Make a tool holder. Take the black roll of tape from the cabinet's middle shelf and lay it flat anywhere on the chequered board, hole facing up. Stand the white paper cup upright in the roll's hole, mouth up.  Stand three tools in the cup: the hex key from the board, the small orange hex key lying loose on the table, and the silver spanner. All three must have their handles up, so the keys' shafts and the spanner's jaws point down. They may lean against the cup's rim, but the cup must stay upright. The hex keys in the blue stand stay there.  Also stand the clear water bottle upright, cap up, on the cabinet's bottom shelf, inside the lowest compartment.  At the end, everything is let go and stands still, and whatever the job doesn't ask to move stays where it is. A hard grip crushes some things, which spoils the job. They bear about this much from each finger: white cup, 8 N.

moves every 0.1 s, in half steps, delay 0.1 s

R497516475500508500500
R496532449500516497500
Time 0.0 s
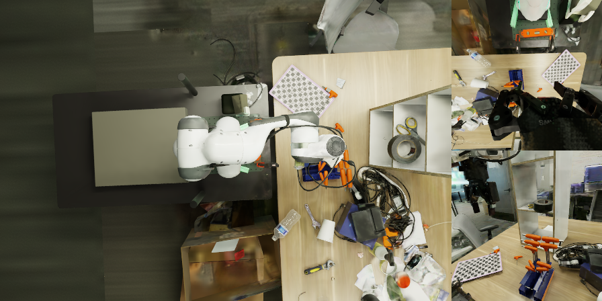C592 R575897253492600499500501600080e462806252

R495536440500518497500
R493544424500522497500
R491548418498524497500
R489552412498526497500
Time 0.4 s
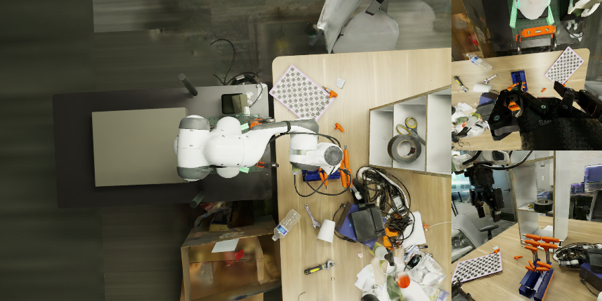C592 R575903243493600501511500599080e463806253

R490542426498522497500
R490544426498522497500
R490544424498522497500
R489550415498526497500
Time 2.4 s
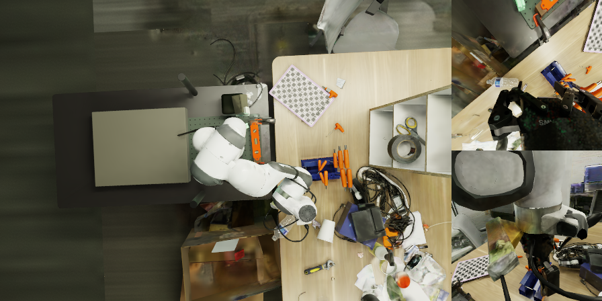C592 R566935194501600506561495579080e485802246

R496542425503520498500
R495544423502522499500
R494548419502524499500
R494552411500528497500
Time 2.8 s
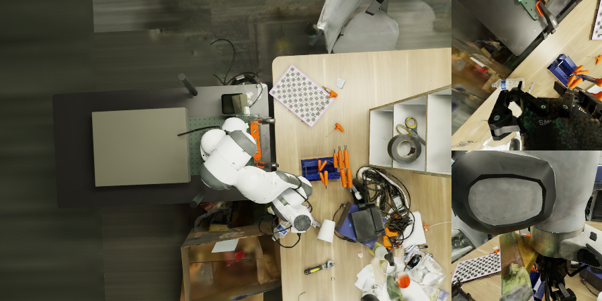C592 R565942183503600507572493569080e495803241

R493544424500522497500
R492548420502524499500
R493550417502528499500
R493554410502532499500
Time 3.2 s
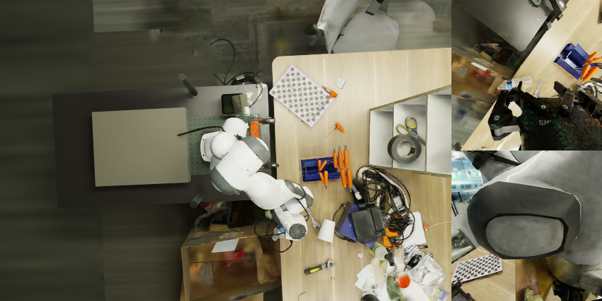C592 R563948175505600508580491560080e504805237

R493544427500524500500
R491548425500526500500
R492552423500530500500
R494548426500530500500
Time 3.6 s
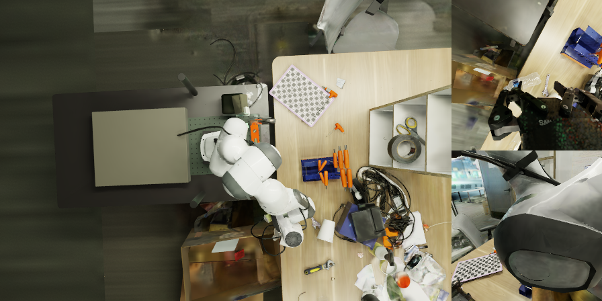C592 R561955166506600507588491546080e514808232

R492556420501538502500
R495562416501544502500
R497564419502550503500
R498564423502554506500
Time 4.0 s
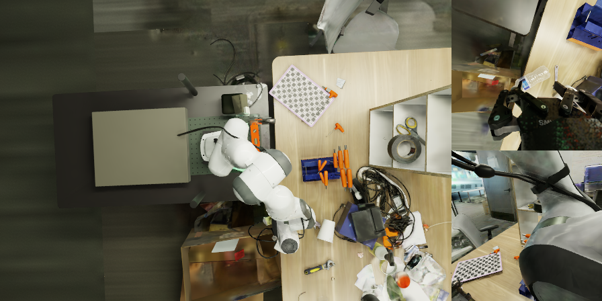C592 R559963154506600507597492524080e524815226

R500562434502558506500
R504558443503558505500
R507552454506558505500
R507546458508558504500
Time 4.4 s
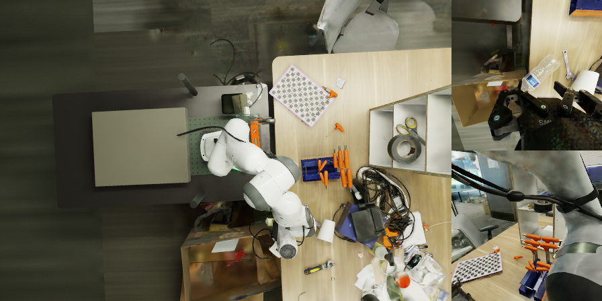C592 R557971148504600506600496497080e532821221

R509540467510558503500
R508534473513558501500
R508524480510544500500
R506520484510542498500
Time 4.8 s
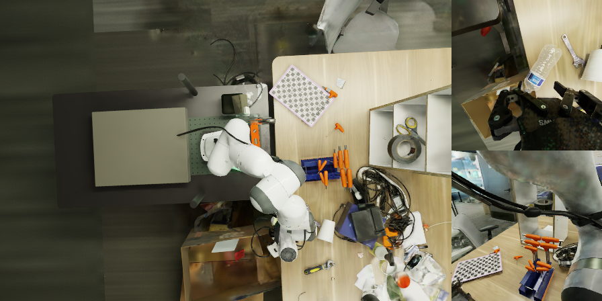C592 R558976145504600509597498474080e536826218

R506518488512544496500
R506514491512538496500
R506514491512542496500
R509514491514546495500
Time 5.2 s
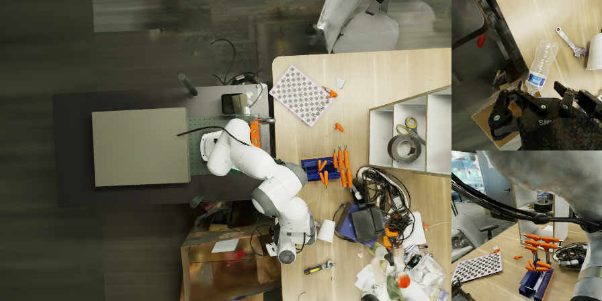C592 R558978144506599511590500456080e537828216

R510514493514548492500
R508514494513548491500
R508510494510534493500
R509506496508520494500
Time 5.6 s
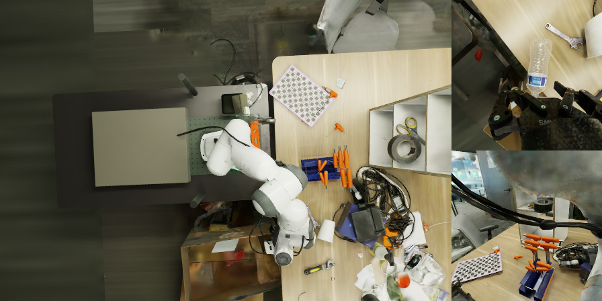C592 R557980144511598514579500438080e538830214

R510502498505512494500
R513500498504508495500
R512500499504506495500
R512500499504506495500
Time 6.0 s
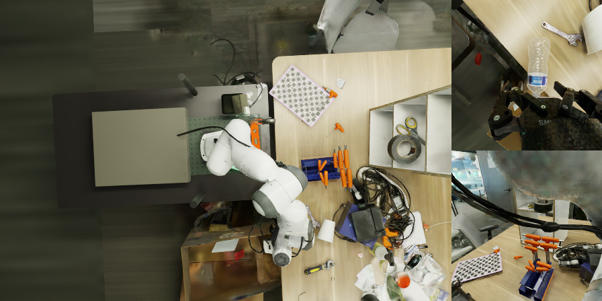C592 R558980144512598514577500436080e538831214

R509500499504504495500
R505500497
hold
hold
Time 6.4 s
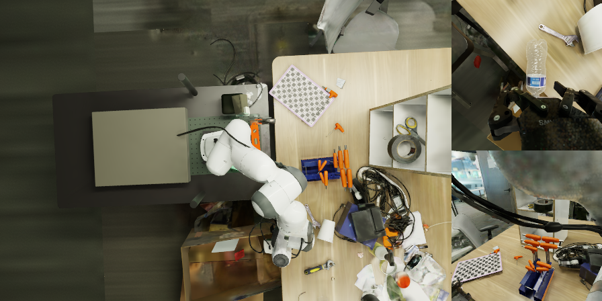C592 R559980143514598516575500434080e537831213

hold
hold
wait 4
R502524499
R505550497
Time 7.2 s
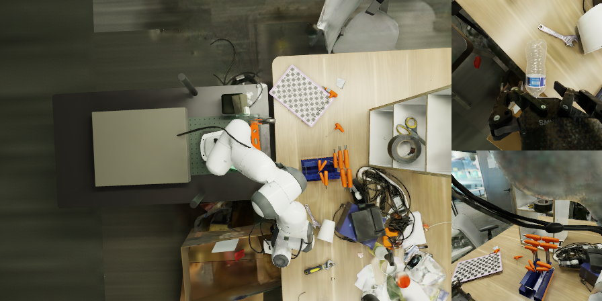C592 R559981143514598516575500434080e538832212

R507576500
R506592501
R504586499
R502572496
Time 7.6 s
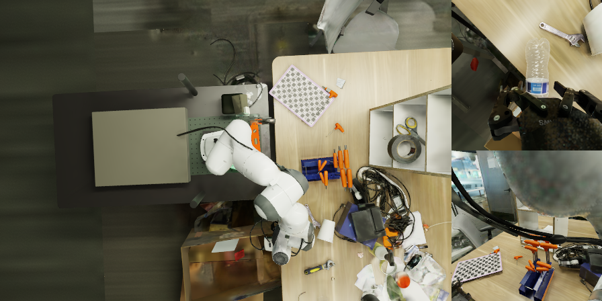C592 R561991146515597518575501434080e540837209

R501544492
R501520487
R500504486
R500498486
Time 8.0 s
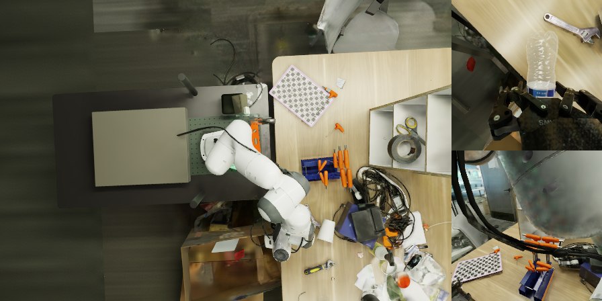C592 R561997145514598517575501434080e543842207

R499498491
hold
R498500504500498500460
R499498506500498500460
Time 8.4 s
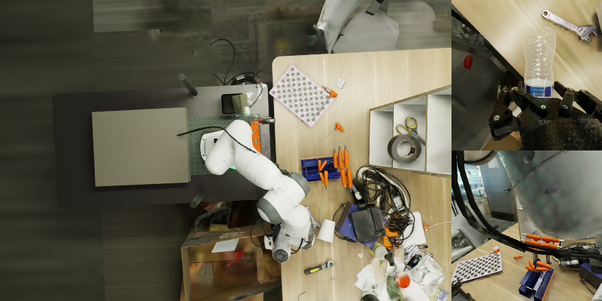C592 R561997144514598516575500434078e542842206

R499498506501500502460
R498498504501500502460
R498498504501500502460
R496500505501500502460
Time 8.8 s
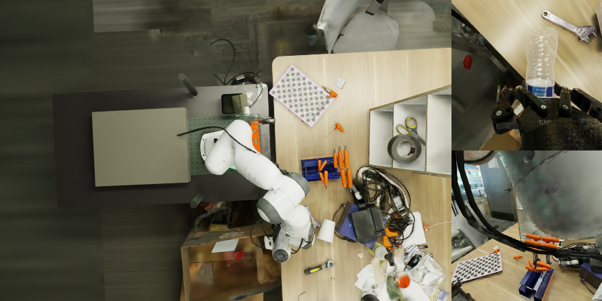C592 R561997144514598516576499435064e542842206

R496500505501500502460
R496500505
R496500505
R496500505
R496500505
R496478505
R495458503
R497434502
R498412501
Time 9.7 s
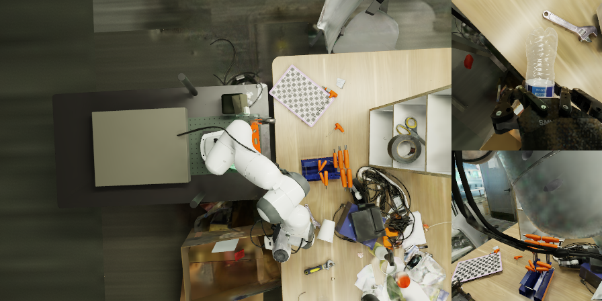C592 R560994144513598516576500435064e541839208

R502402503
R502402506
R499426508
R497452510
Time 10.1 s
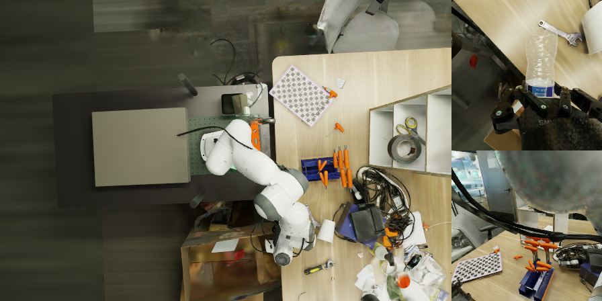C592 R561983143514598515576499435064e539834211

R497474510
R496486508
R498490504
R501488502
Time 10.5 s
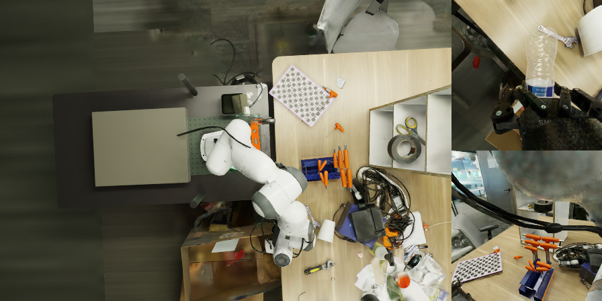C592 R560981144514598516576500435064e538831213

R503490500
R502492499
R500494500
hold
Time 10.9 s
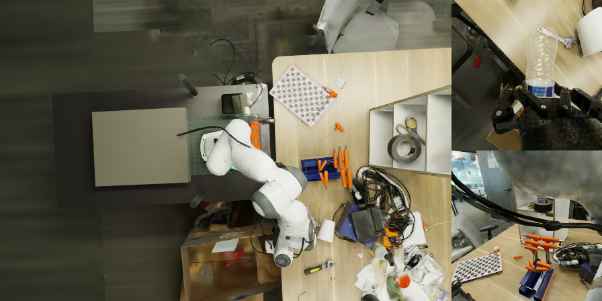C592 R561980144514598516576500435064e537831213

hold
hold
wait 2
R515480521498496501490
R530458543497490502490
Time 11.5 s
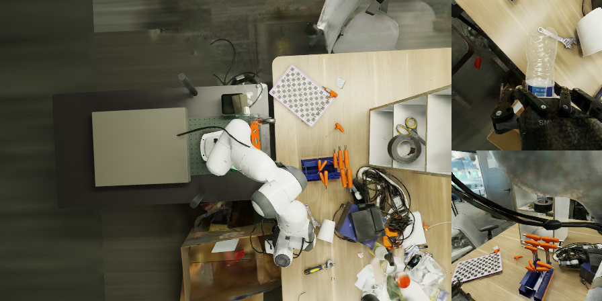C592 R561979145513598517576501435064e537828216

R549428573493484505490
R561406594491480504490
R564396609488480504490
R561394614486480505490
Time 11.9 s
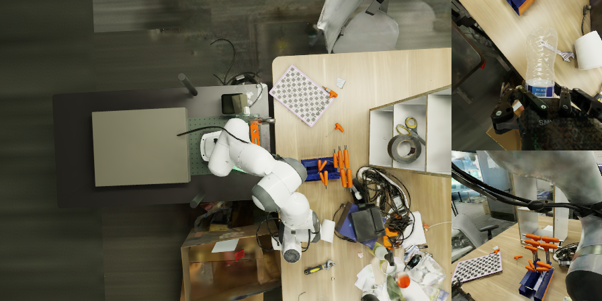C592 R570967158507599515583502444064e533821226

R554396618485478503490
R550400619485478503490
R548404620484478502490
R546408621483478500490
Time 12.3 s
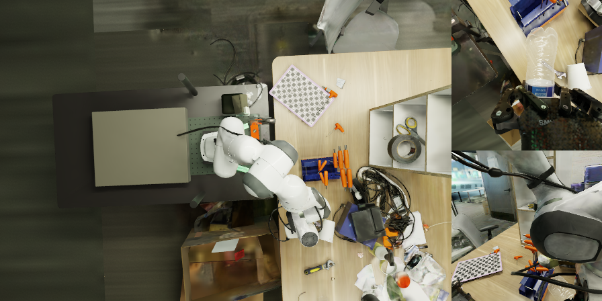C592 R578954176500600509589504455064e522811237

R543420609484480499490
R539430597485484496490
R535438585487486495490
R526454558489490495490
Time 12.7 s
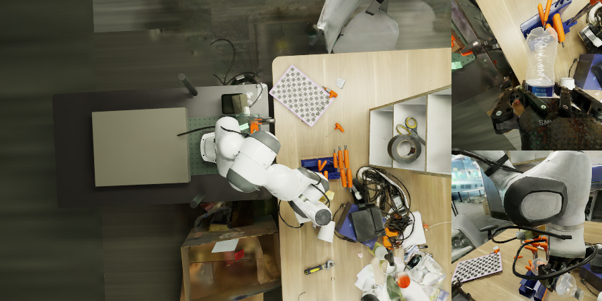C592 R583944192497600501593503464064e510805242

R528458556490490497490
R529460563489488498490
R535456573488486501490
R531462561490490500490
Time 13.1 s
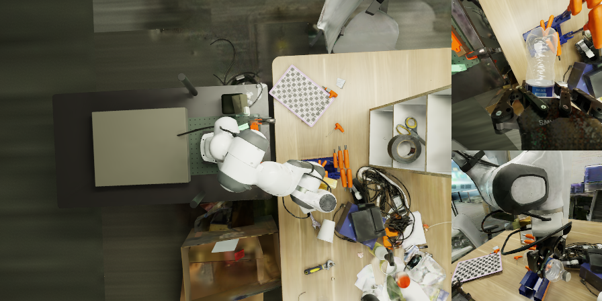C592 R586940200497600496595502469064e503803242

R532462566490488500490
R530462567488488501490
R531462576487486502490
R528468564490488500490
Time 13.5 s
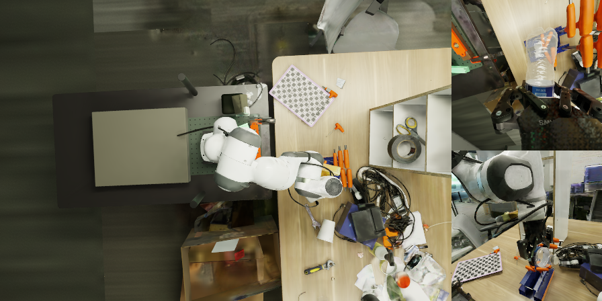C592 R590935212496599489597501477064e498803244

R530470567488488501490
R530472567486486500490
R534470576484484502490
R530476564487486502490
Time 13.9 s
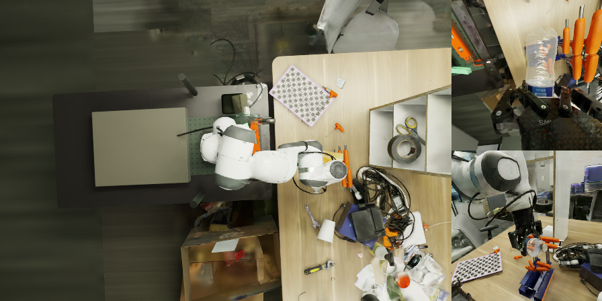C592 R593932221497598482599500483064e497802246

R536478568486486500490
R540478567483486500490
R547476577480484502490
R542480563484486502490
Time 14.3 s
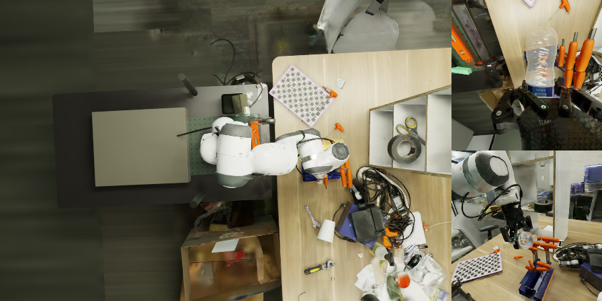C592 R596930232498597475600500491064e497802248

R549486566481486501490
R554494567478484501490
R561500577475482503490
R554504567481486504490
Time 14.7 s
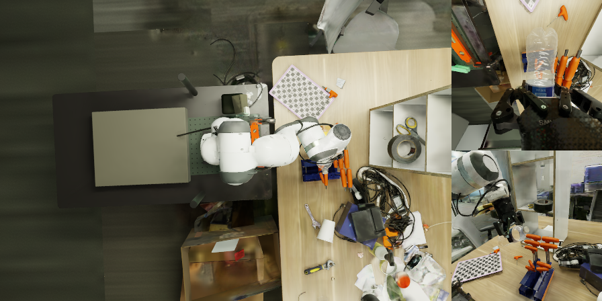C592 R600928243501593464600499500064e500802251

R561512569480484502490
R568518569477482502490
R575520575474480501490
R564520563480486502490
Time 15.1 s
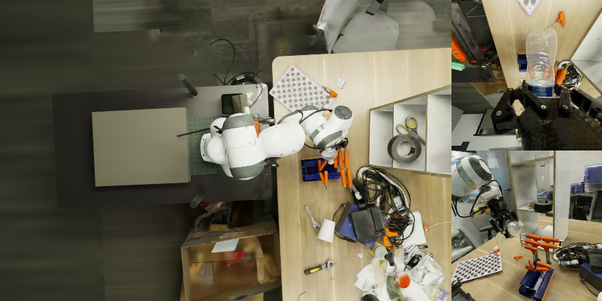C592 R606929253505589454600499510064e507804256

R569528564478484501490
R578534562476482500490
R586540567473480500490
R593550569472480498490
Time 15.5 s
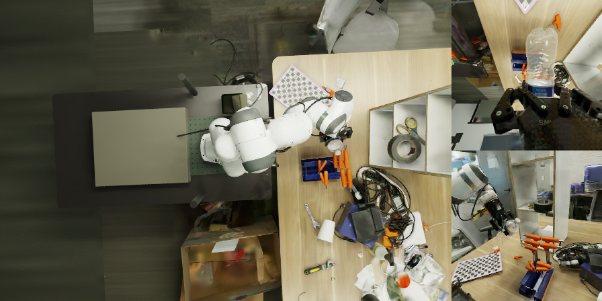C592 R614931260512582444598499519064e516807262

R597558569470480496490
R599562565470480496490
R602568555470480496490
R603570550470480496490
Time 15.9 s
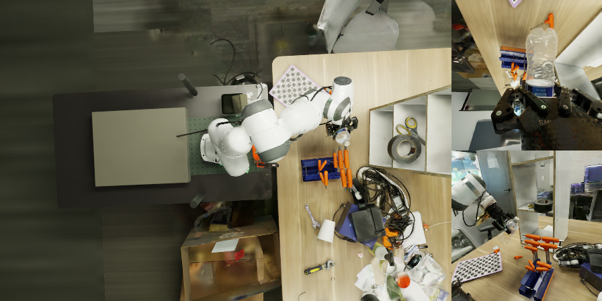C592 R625937267521573435596499530064e527813270

R604574544472480495490
R581560536479486498490
R583562527479486495490
R587562522478484493490
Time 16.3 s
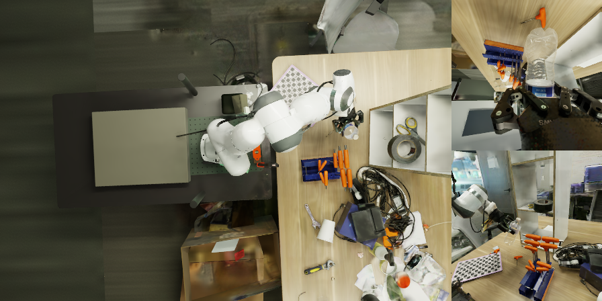C592 R635943270528565429593499537064e536821277

R597566520475482493490
R577560519479486495490
R579566515479486495490
R586566511478486493490
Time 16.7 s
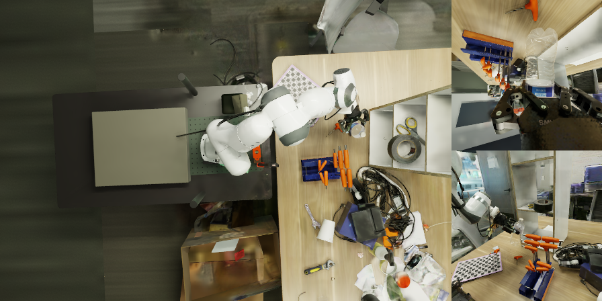C592 R646949270538554425589499545064e544830283

R595568506474482491490
R578562506480486492490
R579564501480486492490
R583564496479484491490
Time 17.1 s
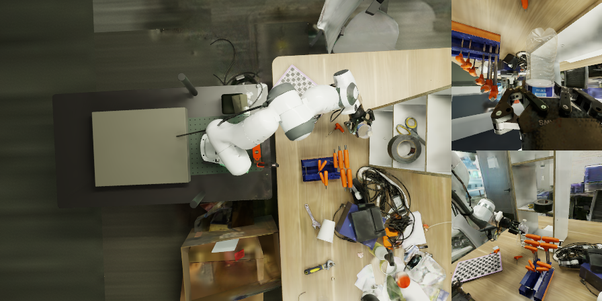C592 R656954269545545423586499551064e549838287

R591562490475482488490
R595564482475482488490
R596564476475482486490
R590560476478482486490
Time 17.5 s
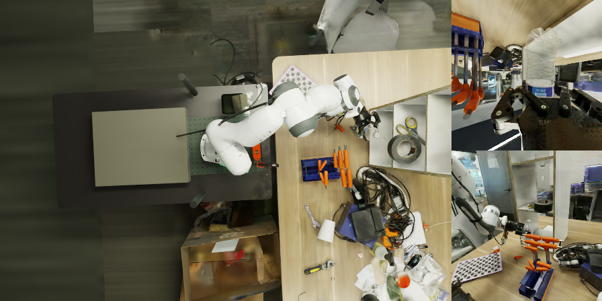C592 R669958263556531423581499559064e554850290

R582554477479484488490
R573548478485486493490
R568544479489488495490
R566542476494490499490
